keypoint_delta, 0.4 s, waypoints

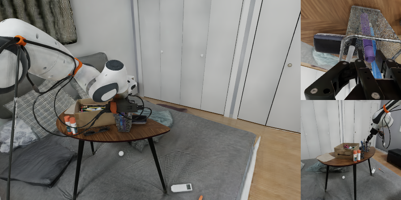R -155 450 858, -4 86 50, -100 0 -7, 27. Camera 567, -1 41 91, 100 2 0

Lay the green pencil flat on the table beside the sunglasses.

R494421478485503496495505486
